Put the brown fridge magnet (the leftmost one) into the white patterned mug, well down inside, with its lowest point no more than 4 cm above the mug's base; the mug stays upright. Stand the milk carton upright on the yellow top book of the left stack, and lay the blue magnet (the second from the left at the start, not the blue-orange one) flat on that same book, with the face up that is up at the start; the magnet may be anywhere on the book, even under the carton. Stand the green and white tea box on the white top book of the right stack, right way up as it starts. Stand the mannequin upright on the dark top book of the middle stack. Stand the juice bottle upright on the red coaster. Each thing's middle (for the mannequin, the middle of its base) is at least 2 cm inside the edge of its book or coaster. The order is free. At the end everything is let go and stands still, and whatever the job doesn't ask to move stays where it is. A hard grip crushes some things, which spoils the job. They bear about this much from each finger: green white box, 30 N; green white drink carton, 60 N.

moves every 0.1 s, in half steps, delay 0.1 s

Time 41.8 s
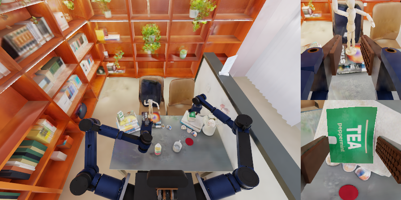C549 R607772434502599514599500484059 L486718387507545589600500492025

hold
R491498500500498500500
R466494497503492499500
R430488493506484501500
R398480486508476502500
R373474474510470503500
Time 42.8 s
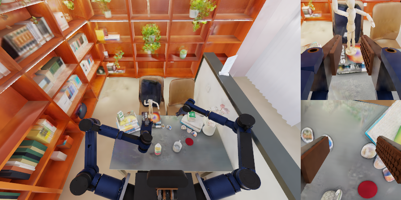C549 R564764421492597524598502521059 L486718387507545589600500492025

R336466374513450504500
R349470354513450504500
R368476341511450505500
R391482334509452504500
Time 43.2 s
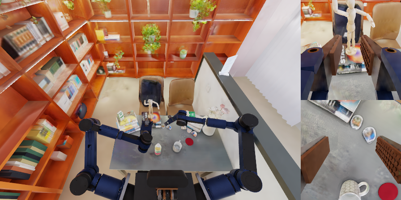C549 R527757389477593528581502559059 L486718387507545589600500492025

R416486337509456504500
R438492343507458503500
R459498360505464503500
R474500383504472502500
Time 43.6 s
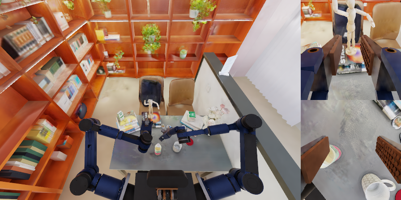C549 R514755360467591525562501578059 L486718387507545589600500492025

R486502413502480501500
R493500450502488501500
R497500483
hold
